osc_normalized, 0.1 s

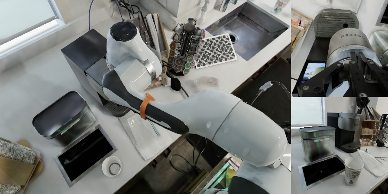R 650 57 341, 23 2 -97, -12 99 0, 6. Camera 262 240 1015, 34 -30 -89, -65 -76 0

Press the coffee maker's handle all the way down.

[0.000, -0.001, 0.002, 0.000, 0.000, 0.000, 0.84]
